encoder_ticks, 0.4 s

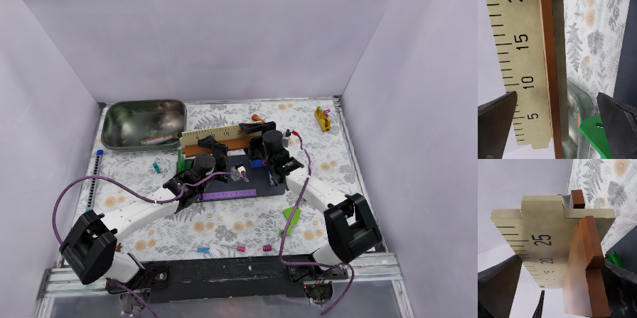R joints 25 92 56 13 6 98, 436 -76 201, 87 31 -38, -38 -5 -92, 80. L joints -46 90 57 7 -18 70, 381 41 191, 82 -38 -42, -45 0 -89, 93. Camera -81 -27 966, 48 -3 -88, -4 -100 1
2336,3093,2688,2196,2112,3158,80,1529,3074,2697,2127,1840,2846,93

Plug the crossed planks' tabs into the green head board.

2336,3093,2688,2195,2112,3158,39,1533,3072,2714,2166,1847,2852,94
